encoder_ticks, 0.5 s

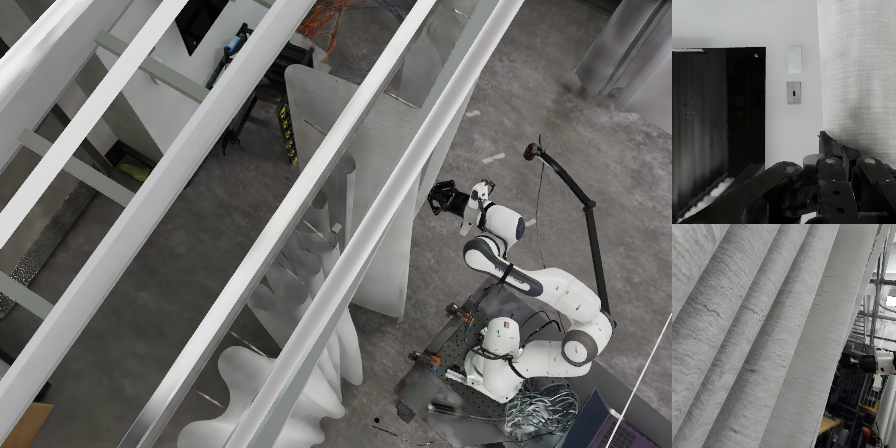R joints 32 -50 -52 -141 1 169 -40, 534 -219 581, 92 15 -37, -16 99 1, 5. Camera 248 540 2854, 18 -20 -96, -75 -66 0
2415,1482,1453,449,2063,3966,1587,5

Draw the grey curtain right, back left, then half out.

2417,1476,1460,450,2064,3979,1588,0
